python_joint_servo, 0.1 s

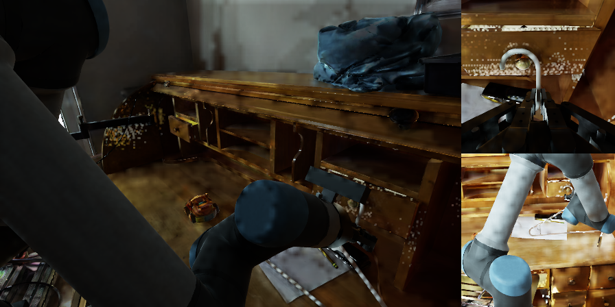R joints -214 -56 112 -188 -49 -36, 709 -122 168, 78 26 -56, 31 -95 0, 7. Camera 378 -407 504, 29 87 -39, 94 -34 -6
arm.servo_j([-3.734, -0.970, 1.953, -3.282, -0.859, -0.629])
arm.gripper.move(0.007)

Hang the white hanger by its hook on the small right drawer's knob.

arm.servo_j([-3.733, -0.963, 1.953, -3.290, -0.860, -0.627])
arm.gripper.move(0.000)
